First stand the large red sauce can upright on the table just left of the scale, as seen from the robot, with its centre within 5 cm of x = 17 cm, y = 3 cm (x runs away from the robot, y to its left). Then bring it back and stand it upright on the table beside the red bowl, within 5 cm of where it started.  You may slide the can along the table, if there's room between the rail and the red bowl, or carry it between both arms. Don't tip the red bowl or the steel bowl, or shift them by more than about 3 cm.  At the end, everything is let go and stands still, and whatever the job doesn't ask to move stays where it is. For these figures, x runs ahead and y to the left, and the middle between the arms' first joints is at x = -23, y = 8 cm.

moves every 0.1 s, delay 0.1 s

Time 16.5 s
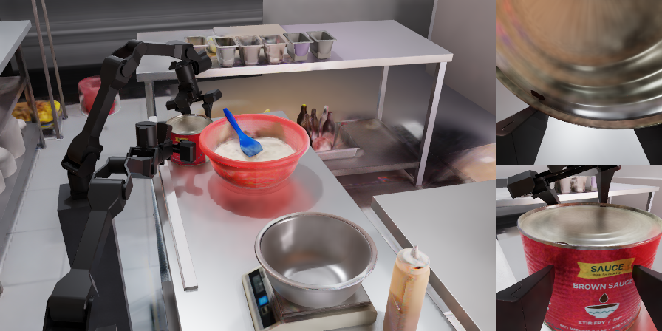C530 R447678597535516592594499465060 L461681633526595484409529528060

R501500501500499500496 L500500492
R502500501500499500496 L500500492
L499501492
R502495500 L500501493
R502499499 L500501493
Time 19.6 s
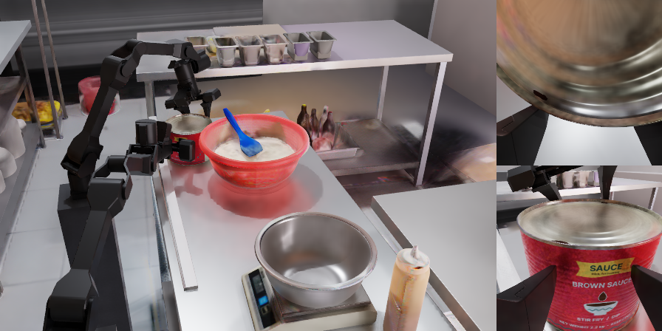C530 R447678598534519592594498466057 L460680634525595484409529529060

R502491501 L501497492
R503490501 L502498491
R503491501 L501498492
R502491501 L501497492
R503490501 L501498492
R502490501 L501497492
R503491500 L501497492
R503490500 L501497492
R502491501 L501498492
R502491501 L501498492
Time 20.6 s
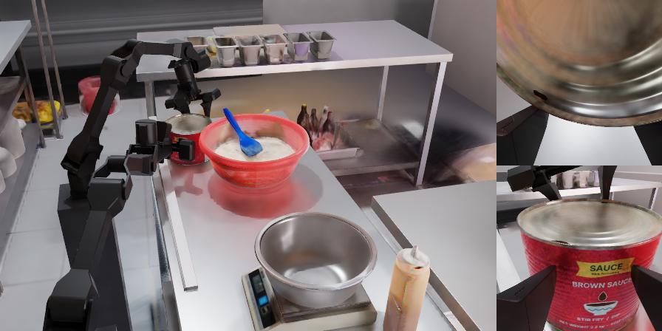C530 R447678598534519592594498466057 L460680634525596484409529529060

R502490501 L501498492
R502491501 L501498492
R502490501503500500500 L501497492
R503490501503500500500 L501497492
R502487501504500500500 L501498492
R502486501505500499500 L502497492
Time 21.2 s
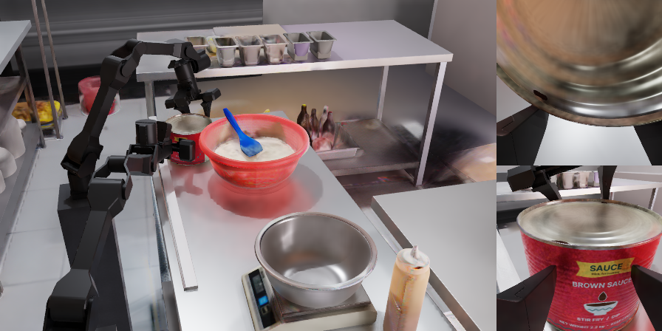C530 R447678598534518592594499466057 L460680634525596484409529529060

R503484501505500499500 L501497492
R502483502505500500500 L502497493
R503482502505500500500 L501497492
R503480502505500499500 L501496492
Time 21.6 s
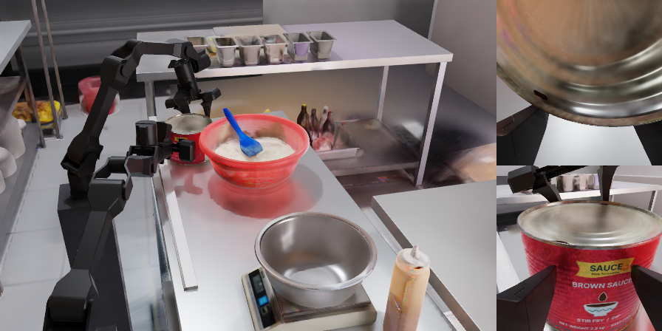C530 R447678598534517593594499466057 L460680634525596485409529529060

R503481501505500499500 L501496492
R502479501505500499500 L501495492
R503480501505500499500 L502494491
R504479501505501500500 L502493491
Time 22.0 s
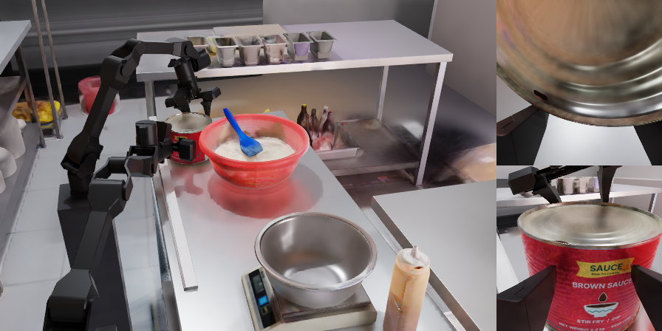C530 R447677598534515593594499466057 L460678634525596485409529529060

R503478501505500499500 L502493492
R503477500505500499500 L502493492
R502478500505500499500 L502492491
R503479500504500500500 L502492491
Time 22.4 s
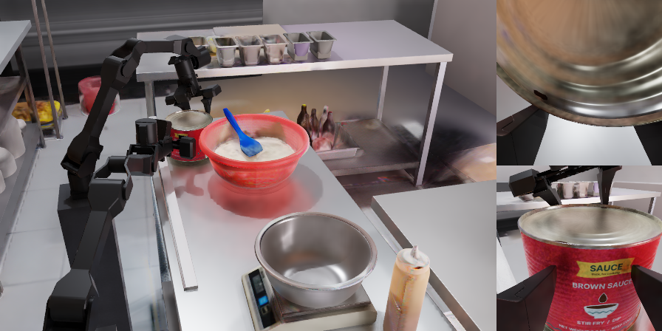C530 R447675598534513593594499466057 L460676634525595485409529529060

R503478501504500500500 L502492491
R503478501505500499500 L502492492
R504478500505500499500 L502493492
R502480500504500500500 L502494491
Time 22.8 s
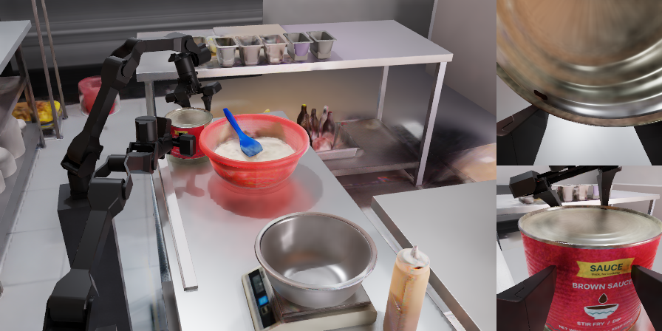C530 R447673598534512593594499466057 L460674634525596485409529529060

R503482500503500500500 L502495491
R502481501504500500500 L501496492
R502482501504500500500 L501496492
R502484501504500500500 L502497492
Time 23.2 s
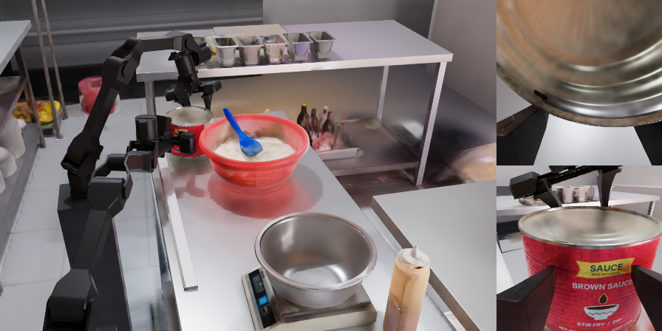C530 R447671598534512593594499466057 L461673635525596485409529529060

R503483500504500499500 L502497492
R502484500503500499500 L501498492
R502485500503500500500 L501498491
R501484501504500500500 L502498492
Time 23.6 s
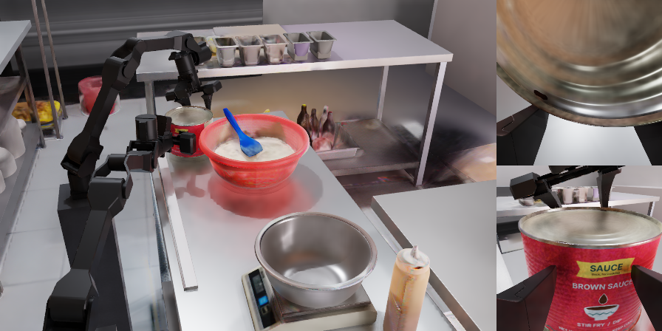C530 R448672598534512593594499466057 L461673635525595484409529529060

R502484501504500500500 L502498492
R503484500504500500500 L501497492
R501483500504500500500 L501497492
R501484501503500500500 L501498492
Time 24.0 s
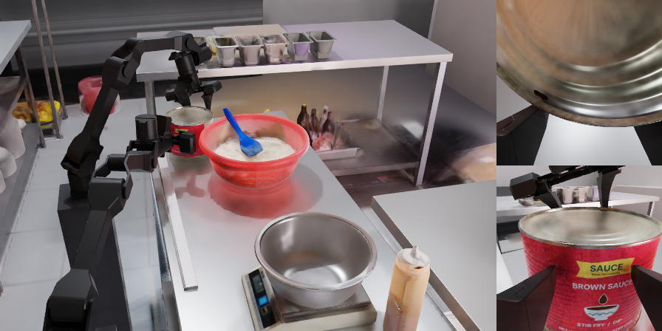C530 R448671599534511593594499466057 L461673635525595484409529529060

R502484501503500499500 L502497492
R502484500504500499500 L501498491
R503485500504500500500 L501497491
R502486500503500500500 L501498491
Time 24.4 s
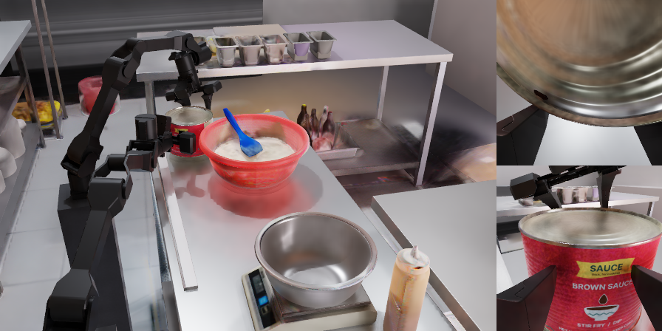C530 R447671599534511593594499466057 L461673635525595484409529529060

R503484500503500500500 L501497492
R503485500503500500500 L501498492
R502485501504500500500 L501497492
R502484501504500500500 L502497492
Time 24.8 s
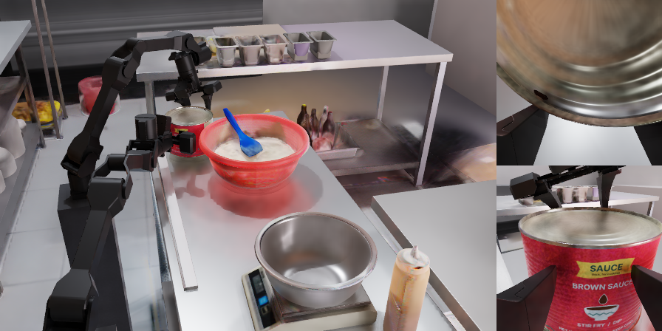C530 R447671599534512593594498466057 L461673635525595484409529529060

R503484500504500500500 L502497492
R502484500504500499500 L501497492
R502485500503500499500 L501497492
R502485500503500500500 L501498492
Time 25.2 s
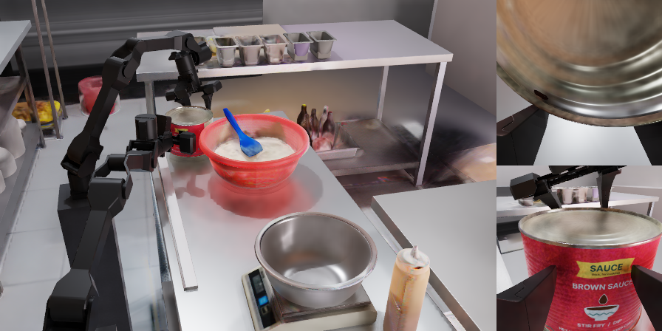C530 R448671599534511593594499466057 L461673635525596484409529529060

R502484500504500500500 L501498492
R502485500504500500500 L501498492
R503485500503500499500 L502497492
R502484501503500500500 L502497491
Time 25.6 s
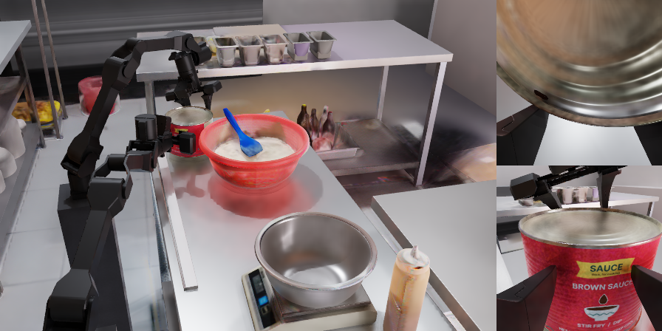C530 R447671599534511593594499466057 L461673635525595484409529529060

R502484501504500500500 L502497492
R503484500504500500500 L501497492
R502485500504500500500 L501497491
R502486500503500500500 L501498491
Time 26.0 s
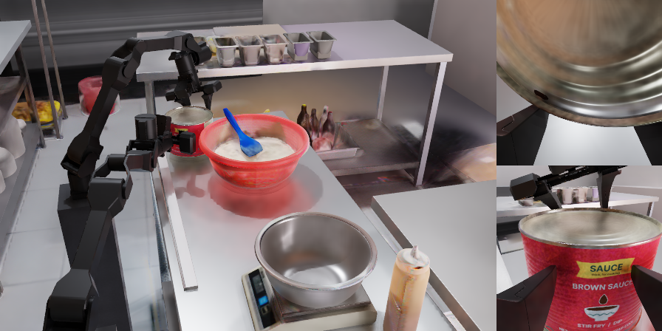C530 R447671599534511593594499466057 L461673635525595484409529529060

R503484500503500500500 L501498492
R503484500504500499500 L501497492
R502483500504500499500 L501497492
R502485499503500500500 L501496491
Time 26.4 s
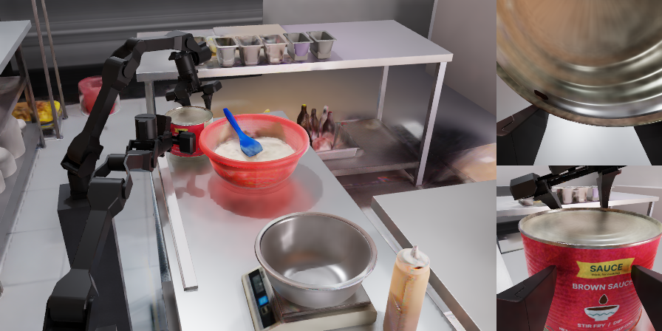C530 R447671599534511593594499466057 L461673635525595484409529529060

R500484499504500500500 L500497490
R500485497503500500500 L499498487
R500486495503500500500 L498498486
R498486492504500500500 L496498483
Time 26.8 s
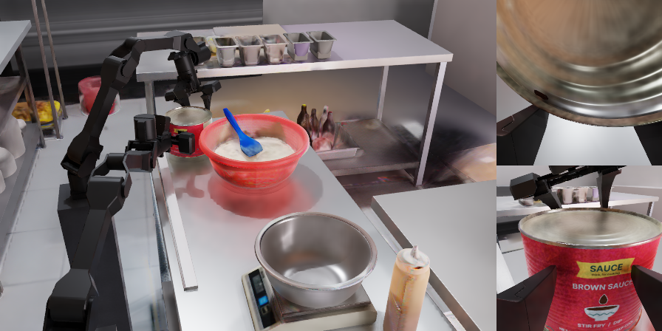C530 R447671597534512593594498466057 L460673633525595484409529529060

R496485490504499500500 L495498481
R495486488504499500500 L494498480
R496484488504499500500 L493499479
R496485491504499500500 L495498482
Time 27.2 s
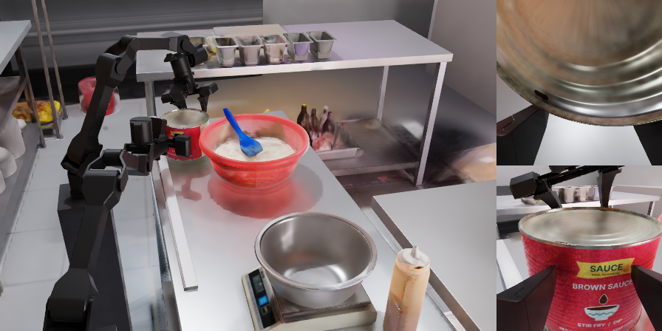C530 R444672593533512594594498467057 L457673629525595484409529529060

R497484491504500500500 L495498482498500500500
R497484489504499500500 L494499480
R497485489504499499500 L494499480498499500500
R496485489503499499500 L494499480
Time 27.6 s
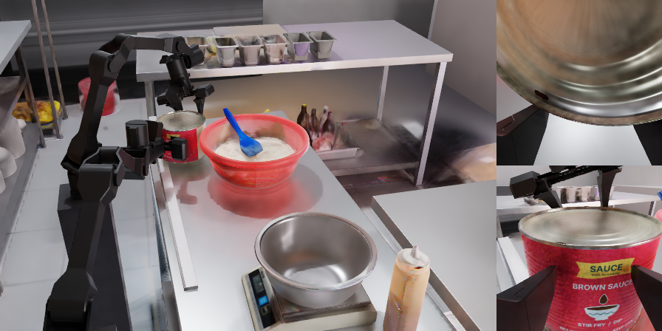C530 R442672588532511594595499468057 L454673624525596485408529528060

R497484488503498500500 L494500479497499500500
R496485488503498500500 L494500479
R497486488504498500500 L494499479498499500500
R498485488504498500500 L495499478
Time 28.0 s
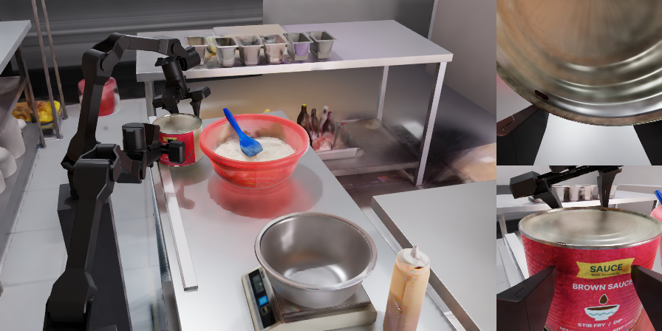C530 R440671583531512594595499469057 L452673619526596486408529525060

R499485488504498500500 L495499479498499500500
R498485489504498500500 L496500479497499500500
R499485488504498500500 L496500478497499500500
R499485488504498500500 L497499478
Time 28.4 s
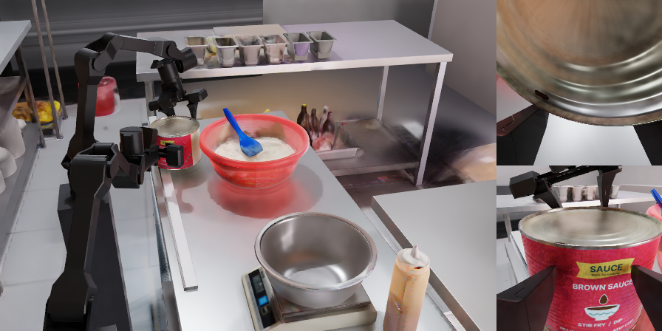C530 R439671577528512595596499472057 L450673614526596487407528523060

R499486488504498500500 L497499478497500499500
R499485488504498500500 L497499479498499499500
R499485489504498500500 L497500478
R499485489504498500500 L498500478
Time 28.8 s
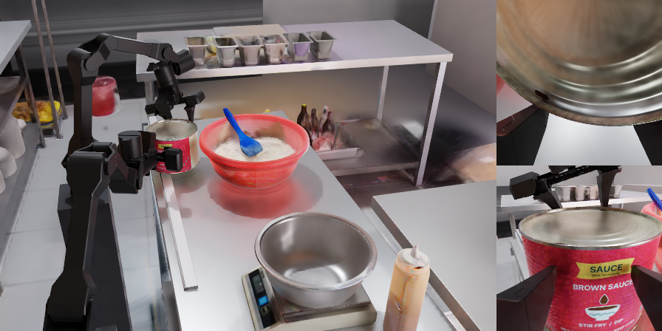C530 R439671572526512596597499474057 L449673609527596488406529521060

R499486488503498499500 L498499478497500500500
R500485488504498499500 L499499478497500500500
R500486488504498500500 L500500478
R502462484510498499500 L500500477497500500500
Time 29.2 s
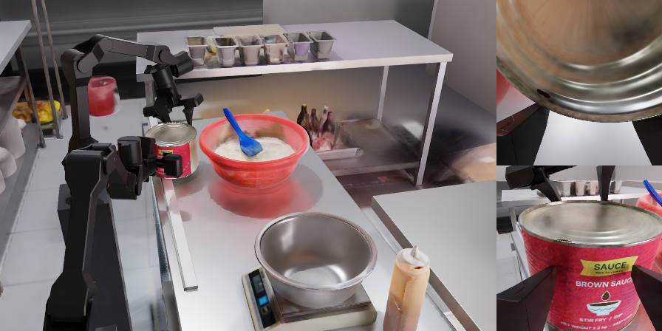C530 R439674568528514595596498472057 L448673605527596491406528521060

R502455479511495499500 L499501476496500500500
R502477482505496500500 L500501477495500500500
R498457486511496499500 L502501482
R499451484512495498500 L499496463494501499495
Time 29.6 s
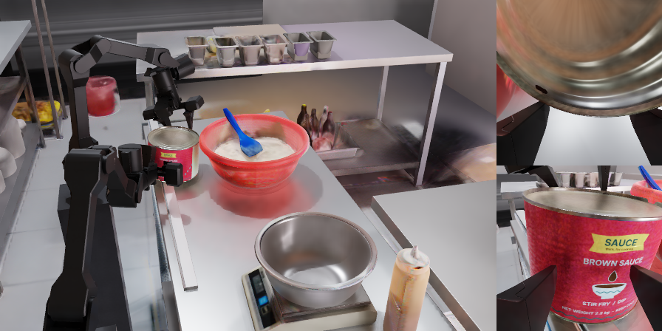C530 R439676562524516596597499476056 L449674601527596489406528518061

R502473486507497499500 L499498468497500500495
R505481488504498499500 L500496469496499499500
R503487487503498499500 L500497473
R505488490503499499500 L501501477497501500500
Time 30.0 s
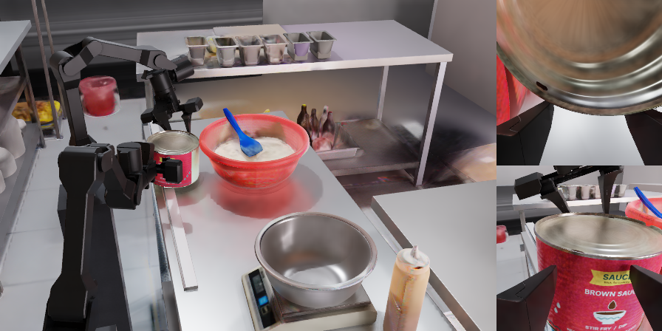C530 R440671555521513597598500479056 L449672593528595490406529515054

R505487489503499499500 L502501477497502500500
R504488489503499500500 L502501477497502500500
R505488489504499500500 L502501477497502500500
R505487489504499499500 L503501478497501501500
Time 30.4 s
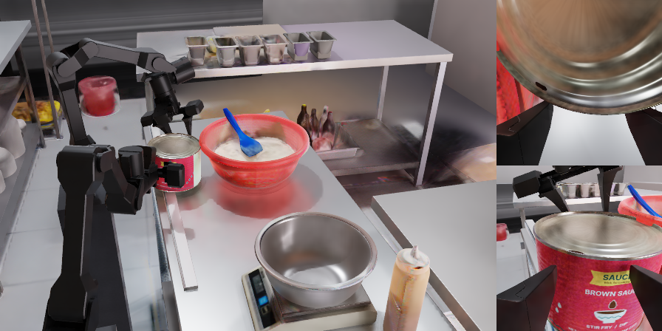C530 R441671549520513597598500480056 L451672587529595491406530514055

R504487489504498499500 L502501478497501501500
R504488489503498499500 L502502478497502500500
R504488489503499499500 L502501477497502500500
R504488490504499499500 L503501478497502500500
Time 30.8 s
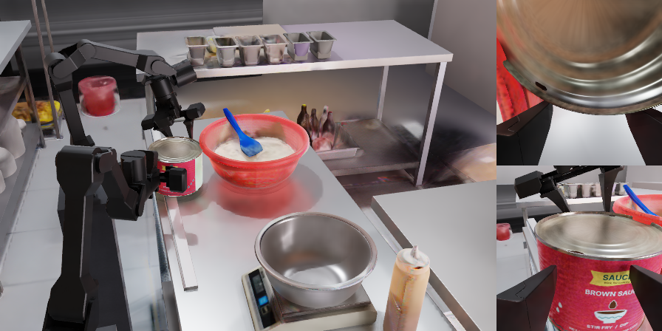C530 R443671543518514597598500482056 L452672582529595491406530514055

R504488490504499499500 L502500478
R504487489504499499500 L502500478
R504488490503499499500 L502500478
R505488490503499499500 L503500478497501500500
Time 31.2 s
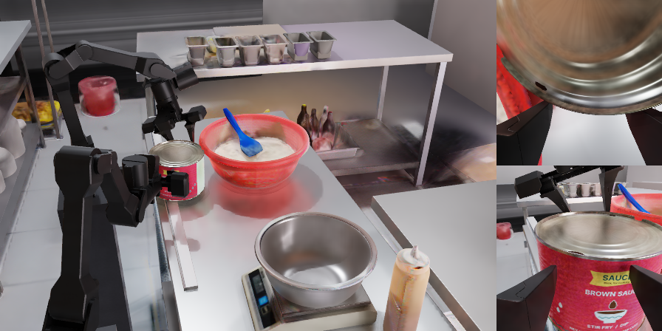C530 R445671538517514598598500482056 L453672576529595491405530513055

R505488490504499499500 L503500478
R505488490504499499500 L503500478498502500500
R504489490503499499500 L503500478498503500500
R503488491503500499500 L502500478497503500500
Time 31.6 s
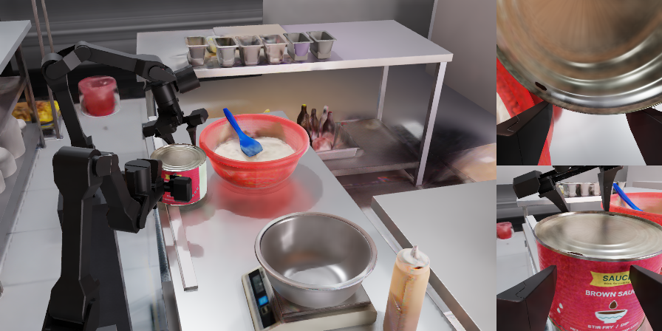C530 R447671533517514598599500483056 L455672571529595492405530512056

R503488492504500499500 L502500479497502500500
R502488495504499499500 L501500483497502500500
R502488496503499499500 L501500484497503500500
R502488496503500499500 L502500484497503500500
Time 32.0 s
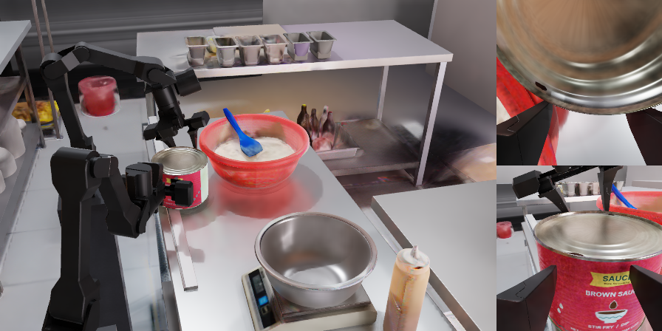C530 R448671529517514598599501483056 L456672567529595492405530512056

R503488496504500498500 L502499483497503500500
R503488497504499498500 L502499484497503500500
R502488498504499499500 L502499484497503500500
R501489499503500499500 L501500486498503500500
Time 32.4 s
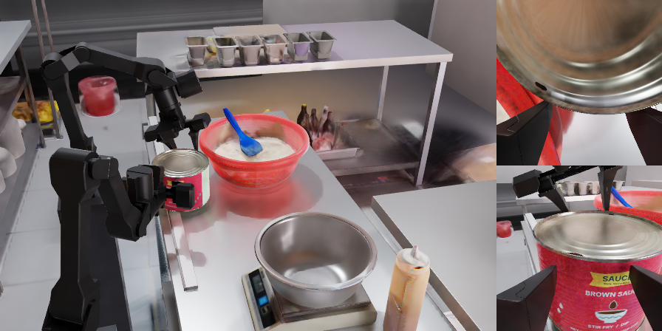C530 R449671526517514598598500483056 L457672564529595492405530512056

R501488500504500499500 L501499487498503499500
R501488500504500499500 L501499487497503499500
R502488499504500499500 L501499487497503500500
R501488499503500499500 L501499487497503500500
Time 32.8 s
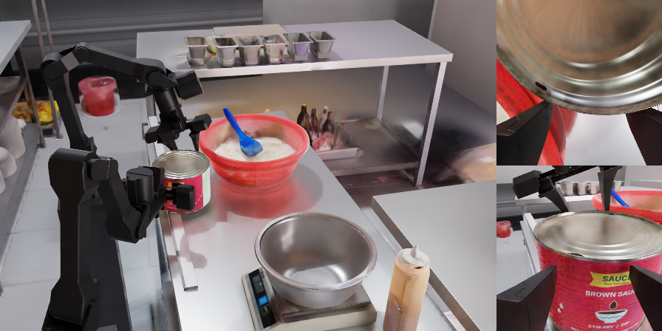C530 R449671524518514597598501482056 L458672563529595492405530513056

R501489500503500498500 L501499487497503500500
R502488500504500498500 L501500487497503500500
R502488500504500499500 L501500487497503500500
R501488501503500499500 L501499488497503500500
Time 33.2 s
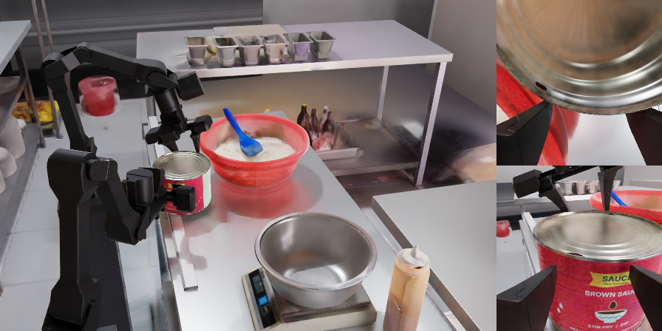C530 R450671523518514597598500481056 L459672561529595492406530513056

R501488502503499499500 L500499488497503500500
R501489501504500499500 L501498488497503500500
R502488501504500498500 L501499487497504500500
R502489500503500499500 L502499487497504499500
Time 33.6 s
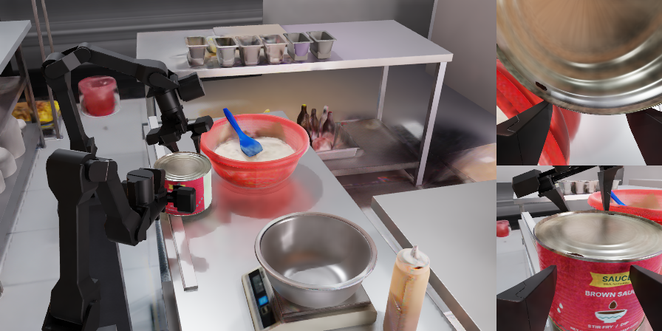C530 R451671522519514597598500481056 L459672560529595492405530513056

R501489501503500499500 L501499488497503499500
R500488502504500499500 L500499488497503500500
R500488502504499499500 L500499489497503500500
R500489503503499499500 L500498490497503500500
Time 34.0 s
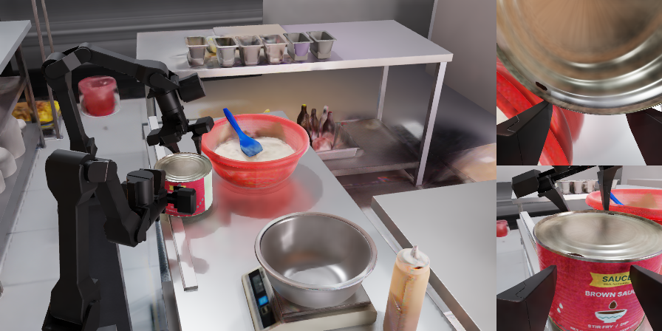C530 R451671521519515597598501480056 L460672559529595492406530513056

R500489504503500498500 L499498490497503500500
R500488504504500498500 L499499491497503500500
R500489504504499499500 L499499491498503500500
R500489504504499499500 L499499490497503500500
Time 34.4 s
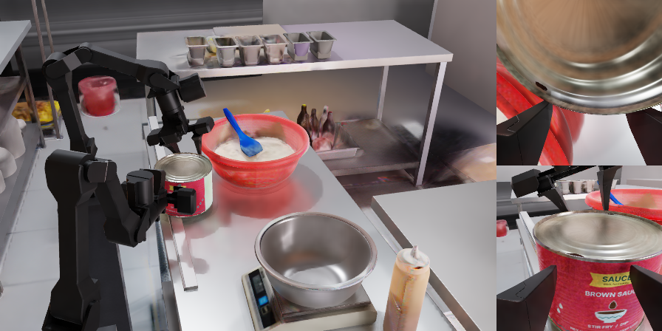C530 R451671521519515597598500480056 L460672559529595492406530514056

R500488504504499498500 L499499490497503500500
R499488504503499498500 L499499491497503500500
R500489504503500499500 L500499490497503499500
R500488504504500499500 L499498490497503499500
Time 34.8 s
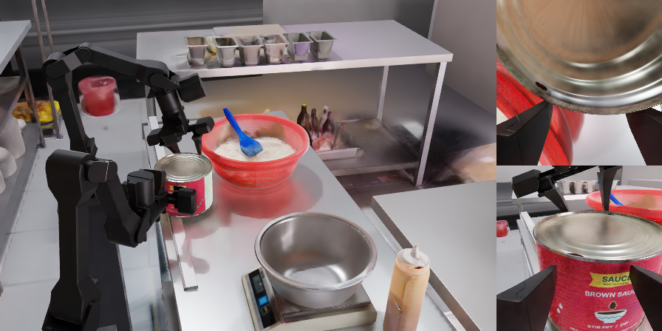C530 R451671521519515597598500480056 L460672559529595492406530513056

R500488504504499499500 L499499491497503500500
R500489504504499499500 L499499491497503500500
R499488504504499499500 L499498491497503500500
R499488504503499498500 L499499491497503500500
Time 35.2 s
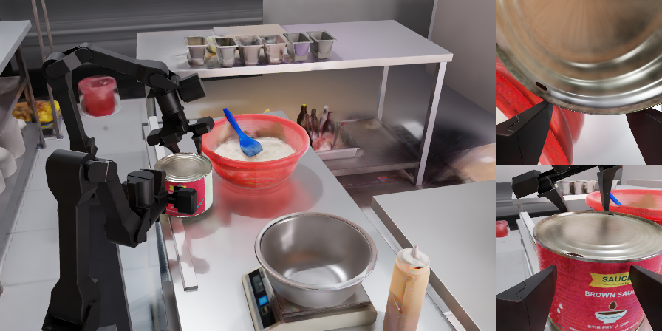C530 R451671521519514597598501480056 L460672559529595492406530513056

R499488504503499498500 L500499491497503500500
R500488504504499499500 L499498491498503500500
R500488504504500499500 L499499491498503500500
R500489504503500499500 L499499490497503499500
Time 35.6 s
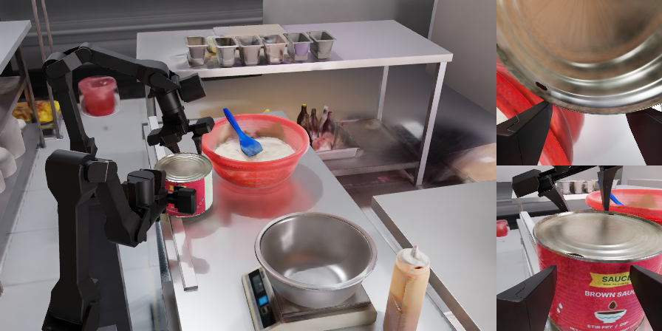C530 R451671521519515597598500480056 L460672559529595492406530514056

R499488504504499499500 L499499490497503500500
R499488504504499499500 L499499491497503500500
R500489504504499498500 L499499490497503500500
R500488504504499498500 L499499491497503500500
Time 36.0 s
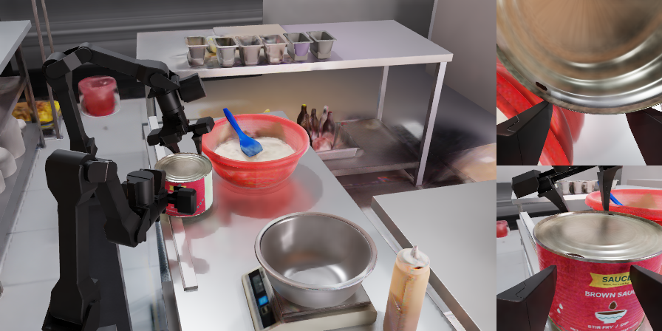C530 R451671521519515597598501480056 L460672559529595492406530514056

R500488504503499499500 L499499491497503500500
R499489504503499499500 L499499491497503500500
R500488504504500498500 L499499491497503500500
R500488504504500499500 L499499490497503500500
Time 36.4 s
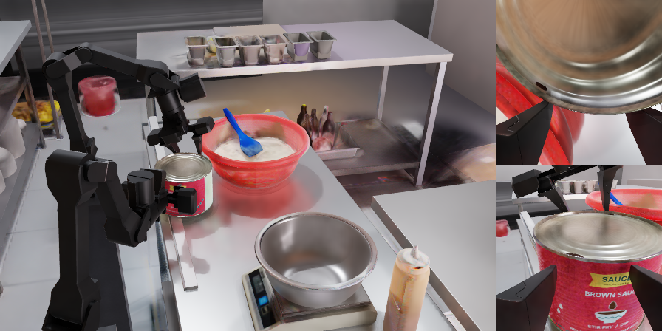C530 R451671521519515597598500480056 L460672559529595491406530514056

R500489504504499499500 L499499490497503499500
R500489504503499499500 L499499491497503500500
R500489504503499499500 L499499491498503500500
R499488504504499499500 L500499491498503500500
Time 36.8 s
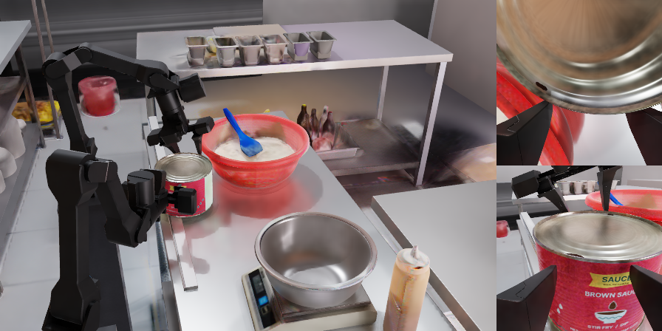C530 R451671521519515597598501480056 L460672559529595492406530514056

R499489504504500498500 L499499490497503500500
R499489504503500498500 L499499491497503500500
R500488504503499499500 L499499491497503500500
R500488504504499499500 L499499490497503500500
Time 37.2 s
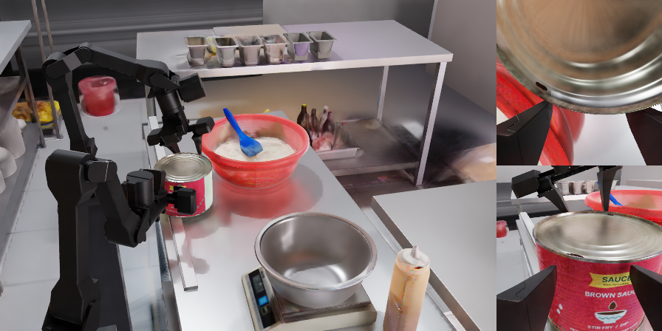C530 R451671521520515597598500480056 L460672559529595492406530514056

R500489504504499499500 L499499491497503499500
R499489504504499499500 L499499491497503500500
R499488504504499498500 L499499491497503500500
R500489504503500498500 L499499491497503500500
